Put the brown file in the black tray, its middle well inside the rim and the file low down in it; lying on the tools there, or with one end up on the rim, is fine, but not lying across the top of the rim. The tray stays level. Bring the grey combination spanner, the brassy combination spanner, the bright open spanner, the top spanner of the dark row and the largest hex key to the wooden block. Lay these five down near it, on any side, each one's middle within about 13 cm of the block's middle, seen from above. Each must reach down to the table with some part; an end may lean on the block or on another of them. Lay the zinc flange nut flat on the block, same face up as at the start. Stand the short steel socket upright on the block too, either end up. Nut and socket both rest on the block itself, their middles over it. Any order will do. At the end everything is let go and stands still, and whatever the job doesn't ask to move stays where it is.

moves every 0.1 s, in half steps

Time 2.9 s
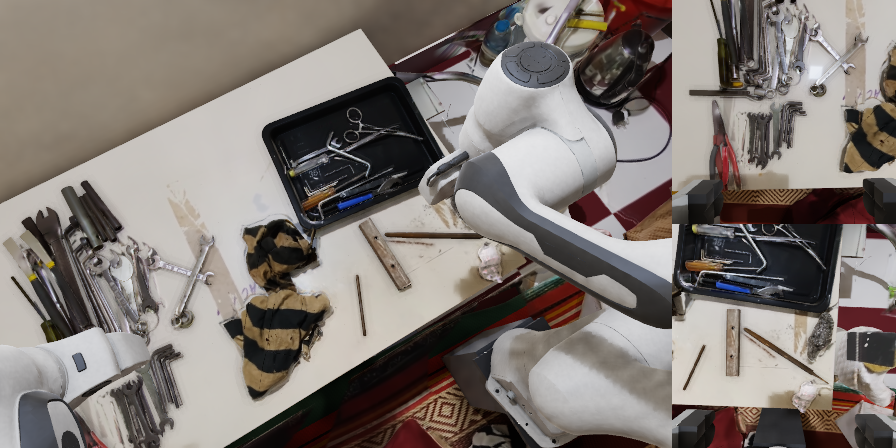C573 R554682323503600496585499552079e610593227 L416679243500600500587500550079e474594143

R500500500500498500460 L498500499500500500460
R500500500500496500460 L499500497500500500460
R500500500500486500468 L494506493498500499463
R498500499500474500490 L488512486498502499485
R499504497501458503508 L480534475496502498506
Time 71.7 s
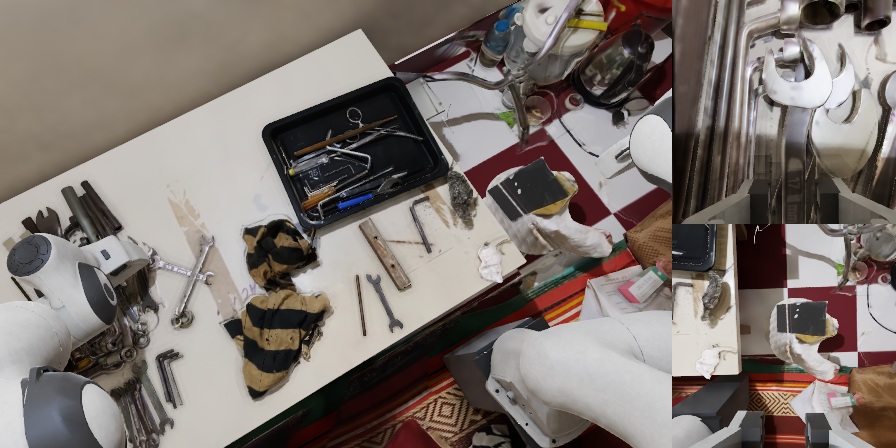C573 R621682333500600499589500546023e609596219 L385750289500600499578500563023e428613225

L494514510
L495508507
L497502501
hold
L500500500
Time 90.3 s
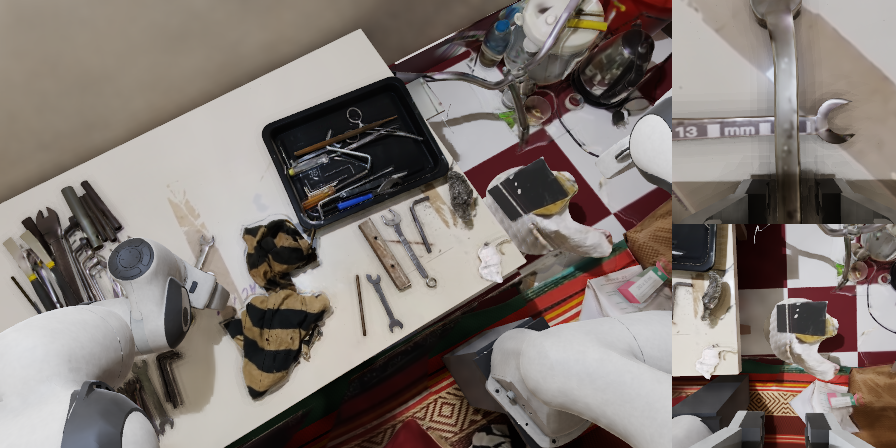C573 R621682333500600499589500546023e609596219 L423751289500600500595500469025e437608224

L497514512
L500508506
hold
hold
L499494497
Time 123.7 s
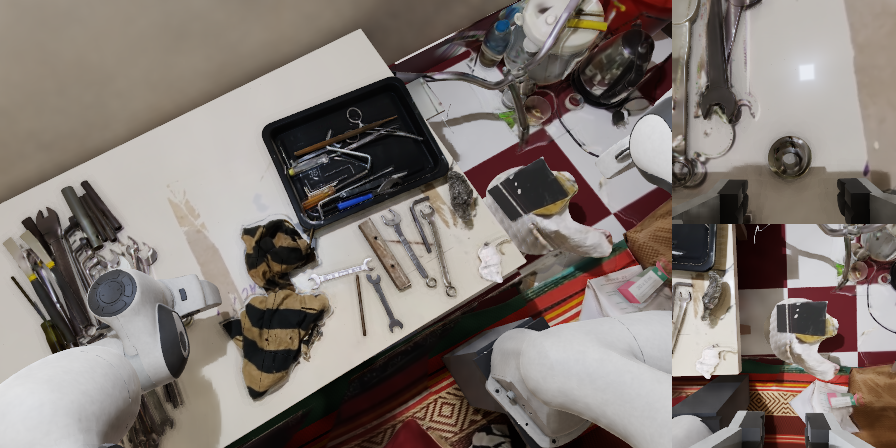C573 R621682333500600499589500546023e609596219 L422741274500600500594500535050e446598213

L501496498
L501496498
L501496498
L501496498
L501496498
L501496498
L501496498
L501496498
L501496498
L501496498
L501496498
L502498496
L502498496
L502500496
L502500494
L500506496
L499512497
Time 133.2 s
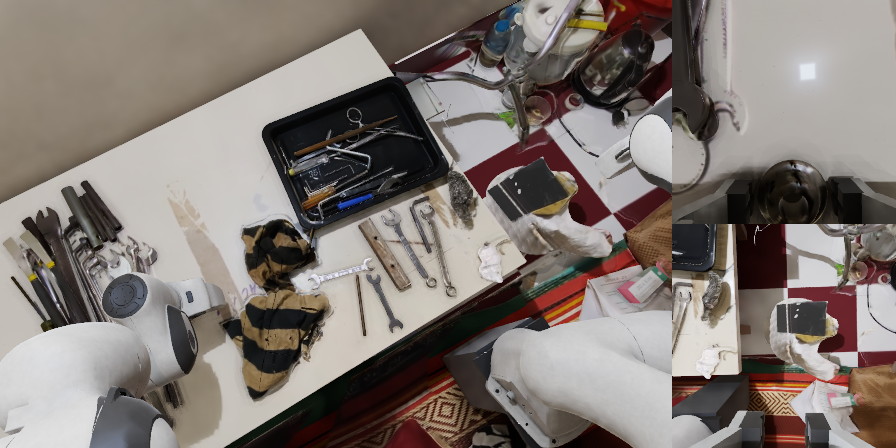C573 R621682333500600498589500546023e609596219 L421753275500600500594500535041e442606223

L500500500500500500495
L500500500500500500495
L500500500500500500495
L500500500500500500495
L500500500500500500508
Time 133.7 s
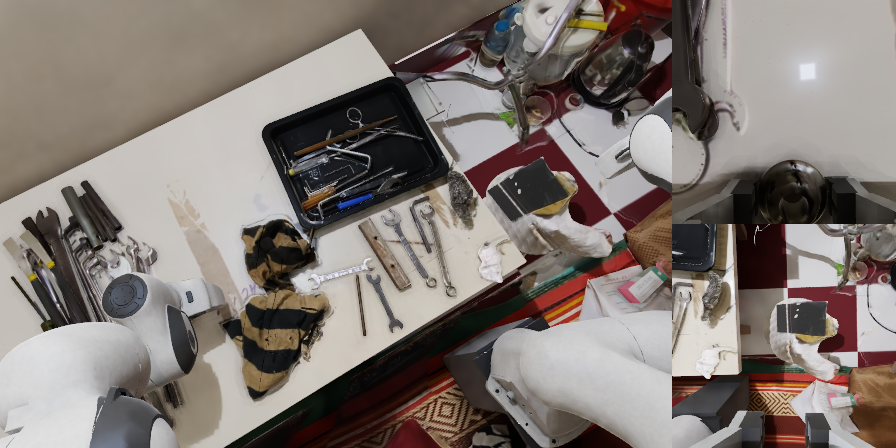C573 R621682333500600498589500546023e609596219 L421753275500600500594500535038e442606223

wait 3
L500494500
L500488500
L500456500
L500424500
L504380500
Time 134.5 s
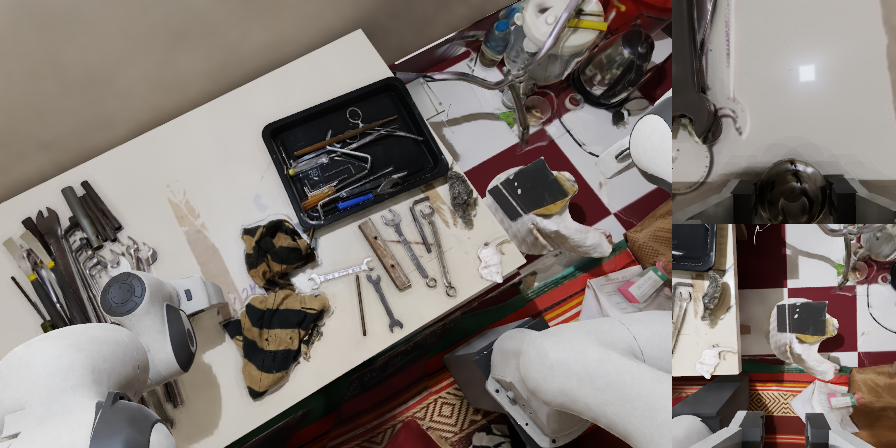C573 R621682333500600498589500546023e609596219 L421750276500600501594500535038e443604220

L512346496
L541344500
L571356501497496501500
L617398510497492501500
L649438521497490501500
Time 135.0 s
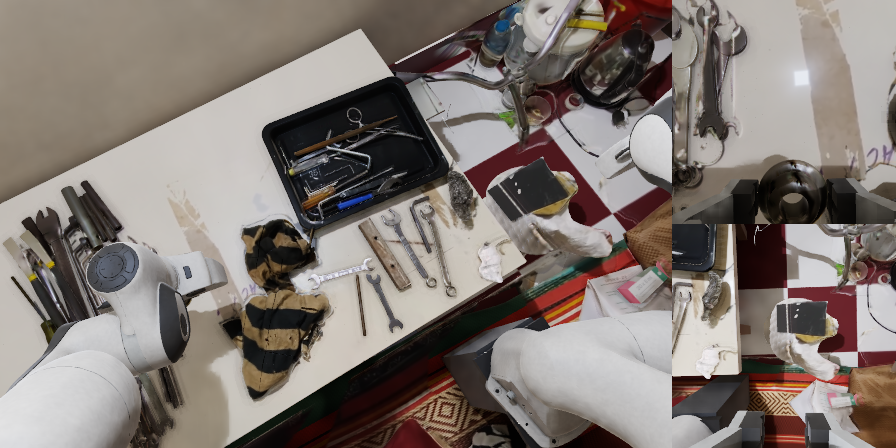C573 R621682333500600498589500546023e609596219 L429728282500600502593499536038e450594206

L673470531496488500500
L683488539495488502500
L682494547495488502500
L675494559495488502500
L672498567494486504500
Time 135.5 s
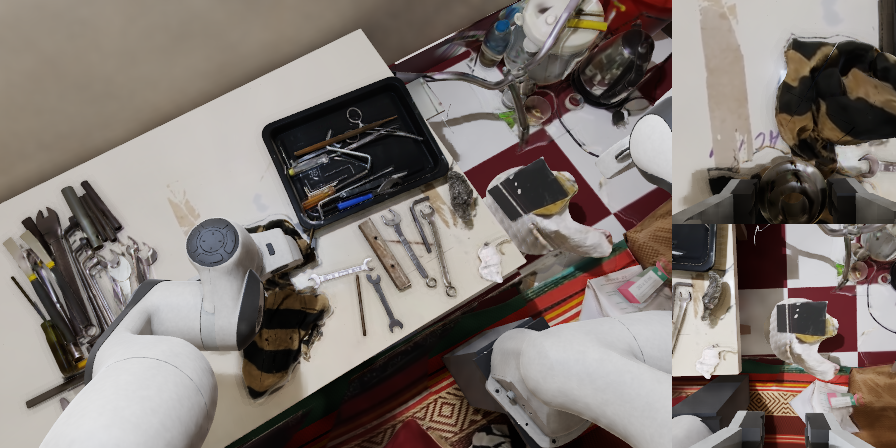C573 R621682333500600498589500546023e609596219 L464725291502600502591497541038e458595207

L668502570494486504500
L669504572496486505500
L671506573496486505500
L670508575495486507500
L670510577495486507500
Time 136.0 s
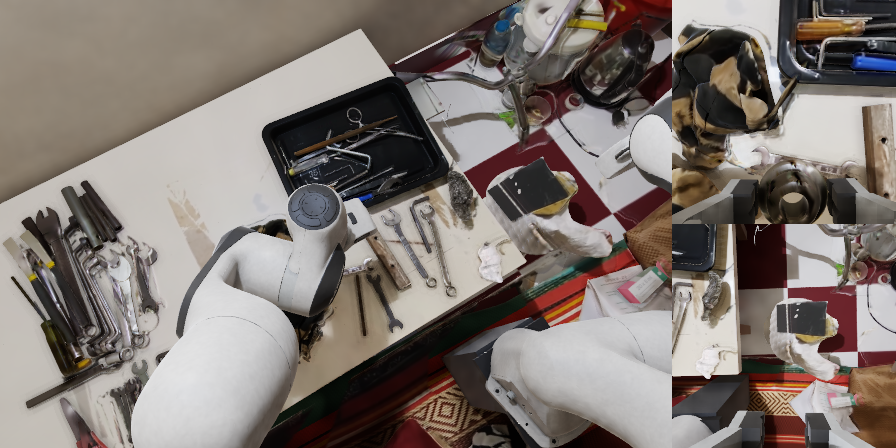C573 R621682333500600498589500546023e609596219 L497725303503600502589497546038e468601216

L656518573495486507500
L642528570495488507500
L604548556497490507500
L573562543497492507500
L538576529497494507500
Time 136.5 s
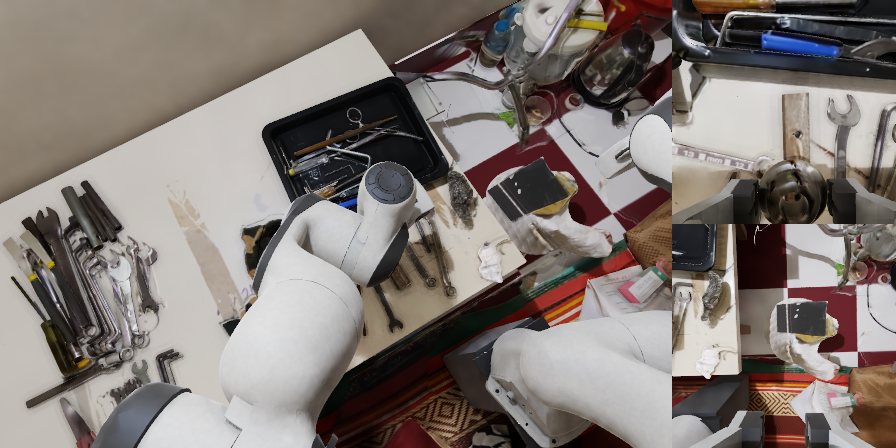C573 R621682333500600498589500546023e609596219 L521732312503600500586497550038e478611226

L514584519497494507500
L503580514500496506500
L499574513501496507500
L499556513504498506500
L497542512504498506500
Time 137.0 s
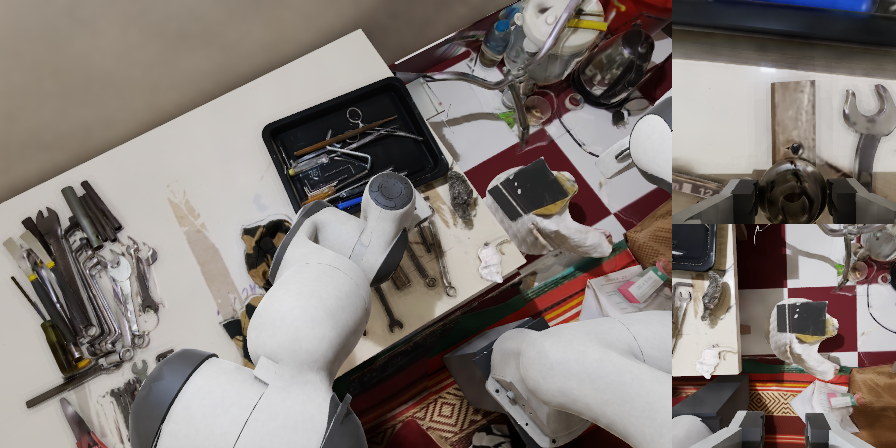C573 R621682333500600498589500546023e609596219 L522747313503600498586499551038e481620233

L497522512504498506500
L498510510504498506500
L498500510506498507500
L496496509506498507500
L497496507503498508500
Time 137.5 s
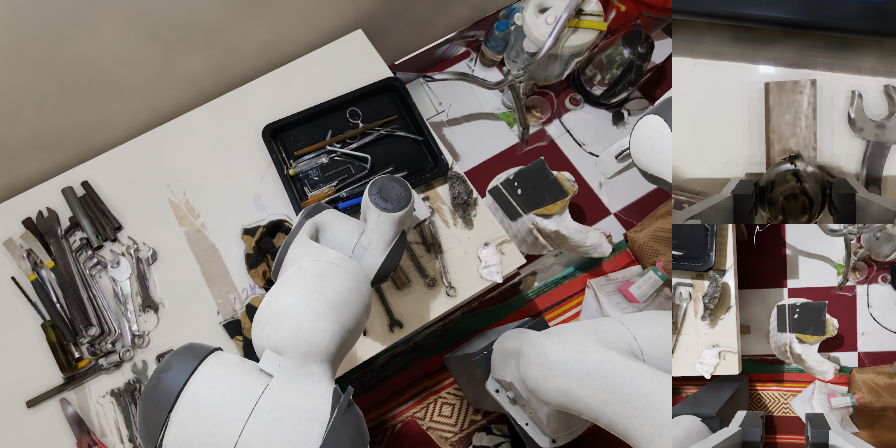C573 R621682333500600498589500546023e609596219 L522749313503600498586498551038e481622235

L495496507503498508500
L496496505503498508500
L498496504502498505500
hold
hold
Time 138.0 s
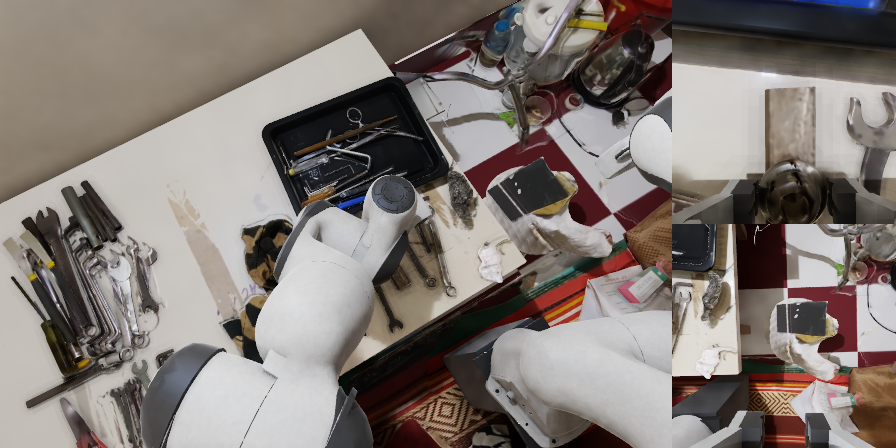C573 R621682333500600498589500546023e609596219 L522749314501600500585499552038e482622235

hold
hold
L496498498
hold
hold
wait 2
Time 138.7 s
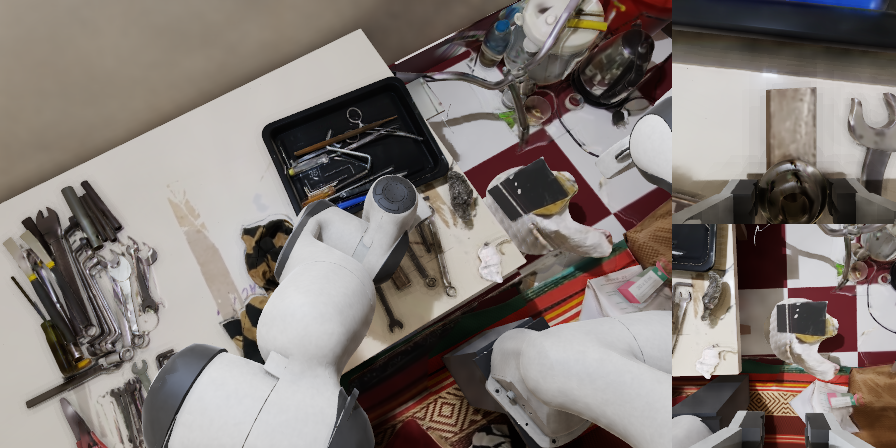C573 R621682333500600498589500546023e609596219 L522749314500600500585500552038e482622234

L500498500500500500514
L500498500500500500513
L500498500500500500509
hold
hold
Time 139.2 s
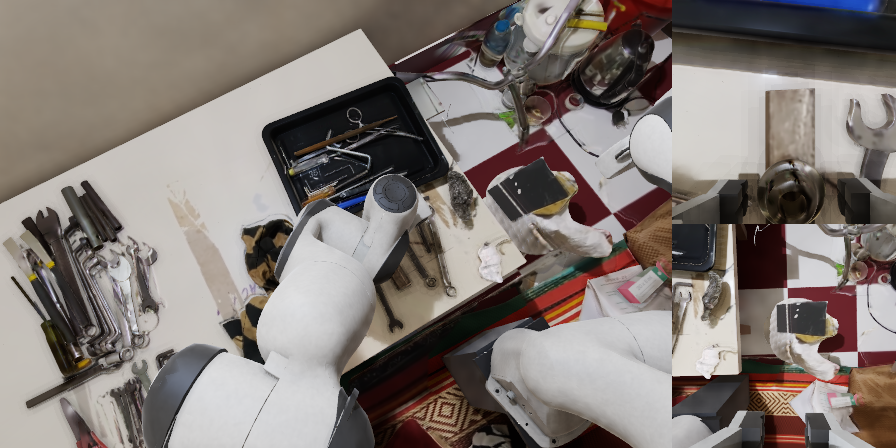C573 R621682333500600498589500546023e609596219 L522749314500600500585500552050e482622234

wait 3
L499492497
L499486497
L499452497
L499420497
L494388493
L489368489
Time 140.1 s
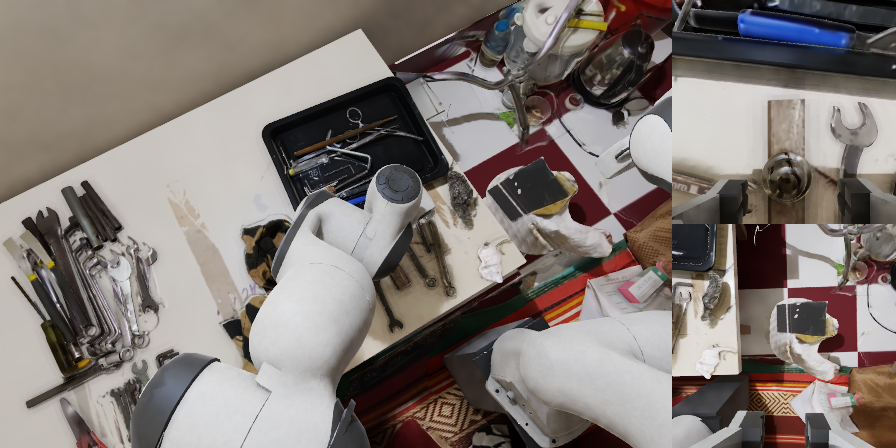C573 R621682333500600498589500546023e609596219 L522739316499600500585501552050e481618231

L462386471500502500500
L434412455499504497500
L390452431499508497495
L355482416497510497495
L333496403499512497495
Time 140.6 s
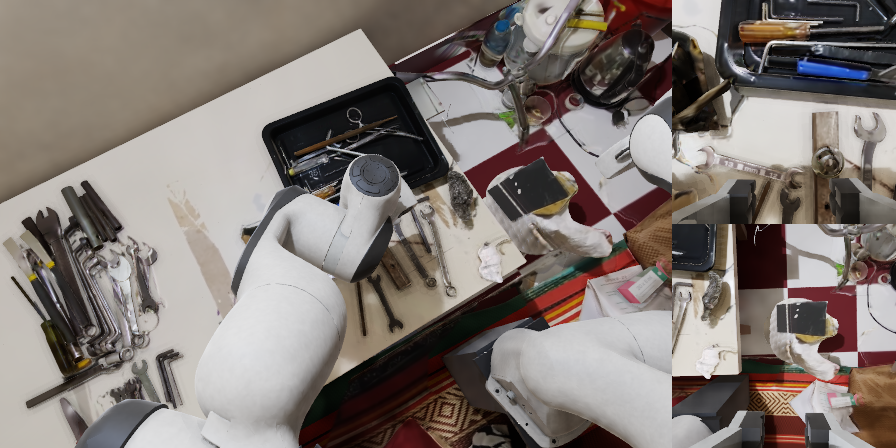C573 R621682333500600498589500546023e609596219 L507726311497600499586503550042e473606222

L321498398500512496500
L321496394502512494495
L323492394505512493500
L327488394505512493500
L329488395507512494500
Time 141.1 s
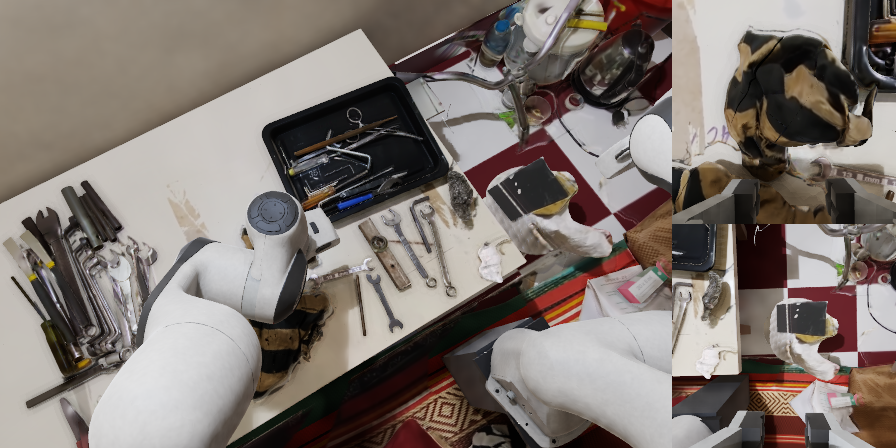C573 R621682333500600498589500546023e609596219 L473727295498600497589503545037e461597212

L330488397507512494500
L331488400506512496500
L331490402506512496500
L332490404506512496500
L333490407508512497500
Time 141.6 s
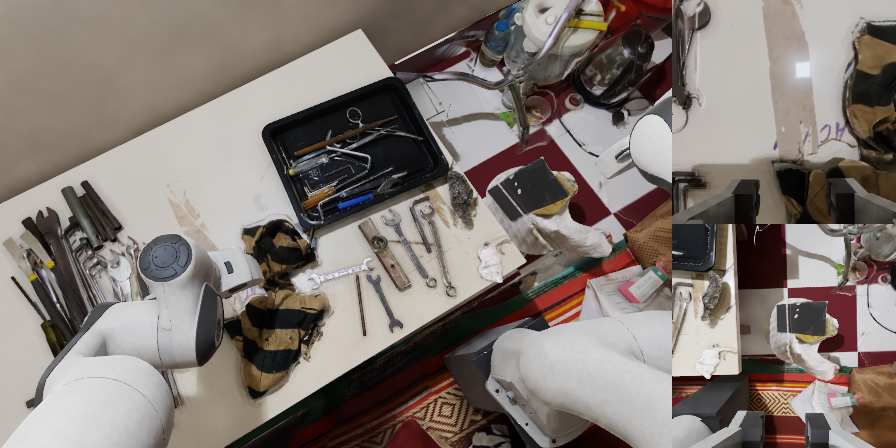C573 R621682333500600498589500546023e609596219 L440727279498600496592503539037e453592201

L335492408508512497500
L336492410508512497500
L337494413508512497500
L342494417508512497500
L346496421507512499500
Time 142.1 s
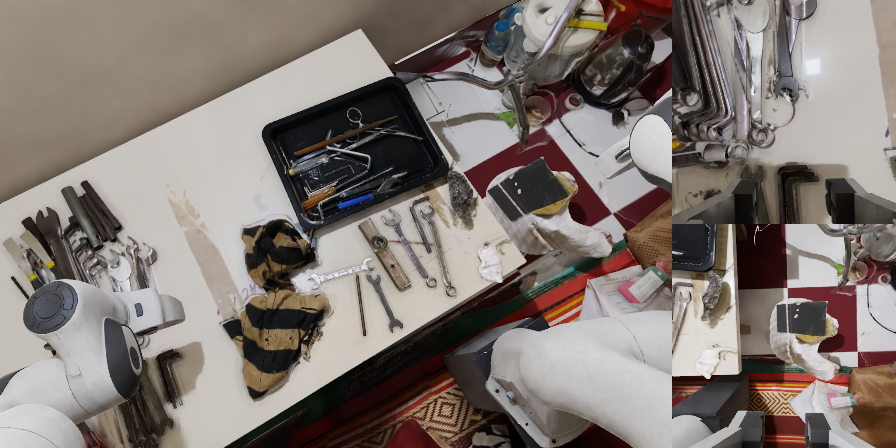C573 R621682333500600498589500546023e609596219 L407726263500600497594501533037e445591196

L372512434507512499500
L395528450506510500500
L433550472506508500500
L459568489506506502500
L478566502
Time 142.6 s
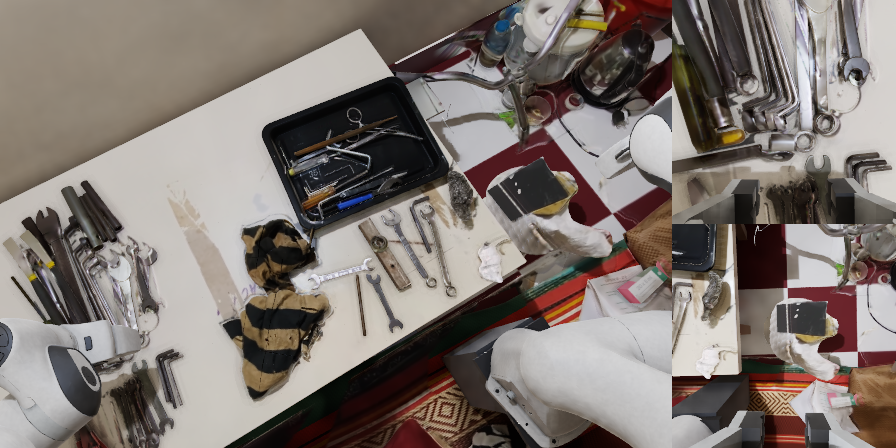C573 R621682333500600498589500546023e609596219 L391730253501600499595500530037e440592197

L486556507
L489536511
L490520513
L489512511
L490508509
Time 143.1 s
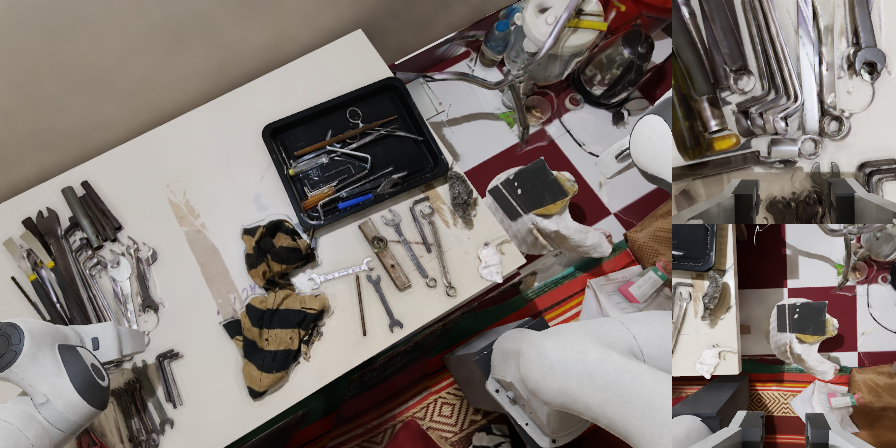C573 R621682333500600498589500546023e609596219 L391735254500600498596500529037e438595202

L491508507
L491508507
L493508506
L494508504
L497504503
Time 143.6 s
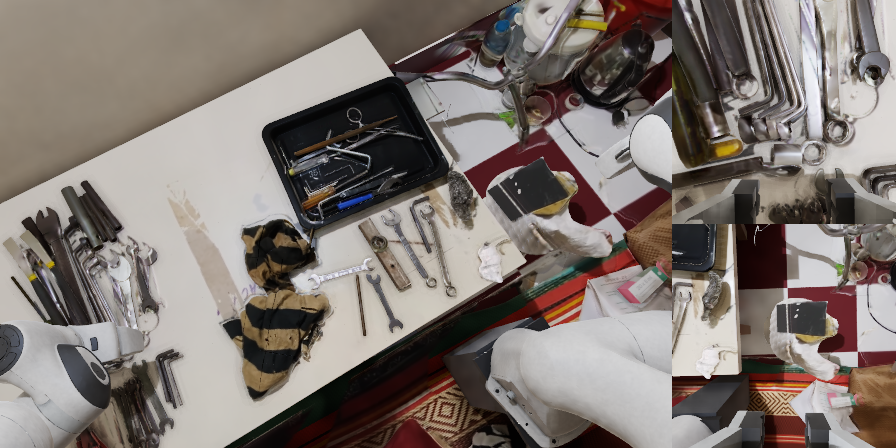C573 R621682333500600498589500546023e609596219 L390736254500600500596500528037e438595203

hold
hold
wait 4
L501504498
L501510498
L499514497
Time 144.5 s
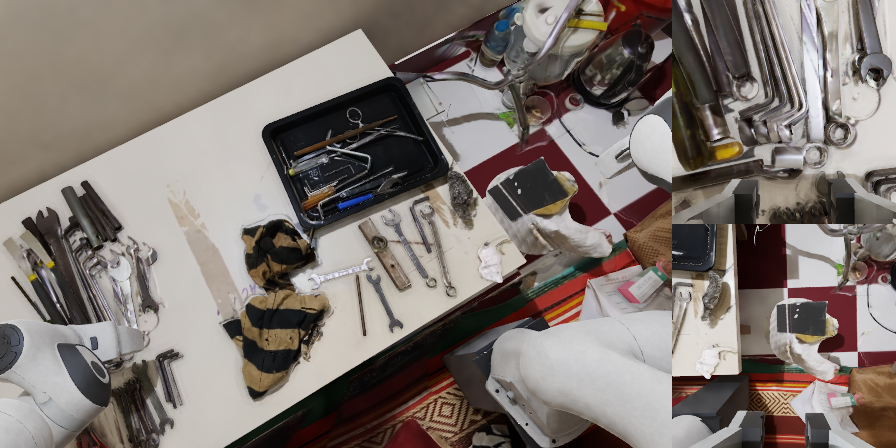C573 R621682333500600498589500546023e609596219 L390736255500600500596500528037e437596204

L496518498
L496522498498502499500
L494520500
L495522502
L495522502
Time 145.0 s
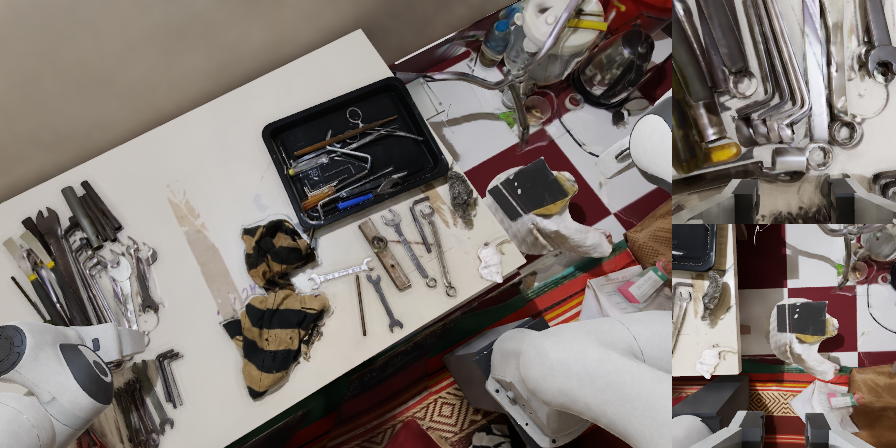C573 R621682333500600498589500546023e609596219 L389739254500600500596500528037e436597206

L497522503
L497522503
L497522503
L497520503
L497522501
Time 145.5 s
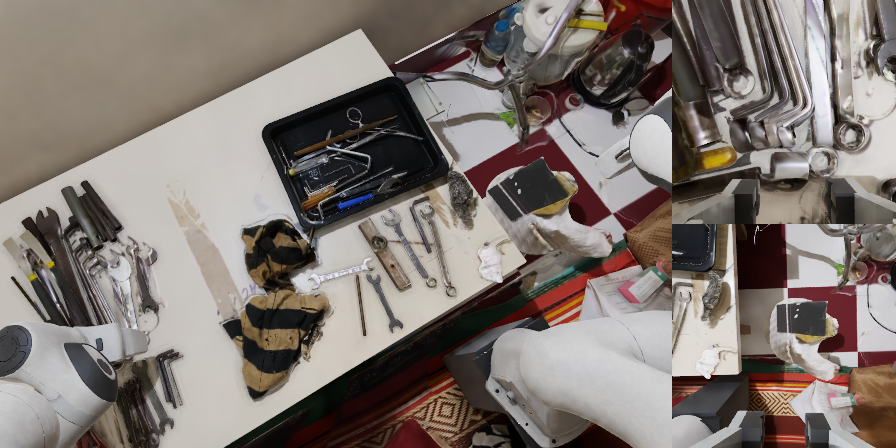C573 R621682333500600498589500546023e609596219 L389742254500600500596500528037e434599208

L497522501
L497520501
L497522503
L497522503
L497520503
